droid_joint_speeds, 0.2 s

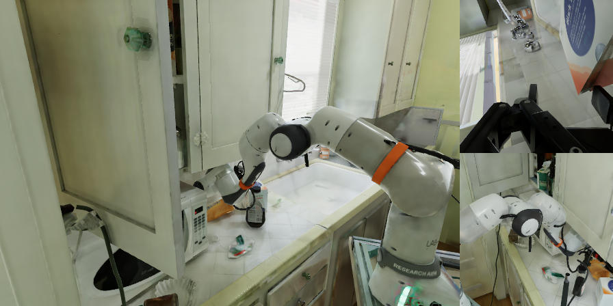R joints -23 66 -1 -69 -87 104 60, 582 -529 159, -28 -94 -17, 31 8 -95, 58. Camera 251 682 684, 30 -91 -30, -95 -31 0

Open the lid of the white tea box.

[0.01, 0.00, -0.01, 0.00, -0.01, -0.05, 0.00, 0.31]
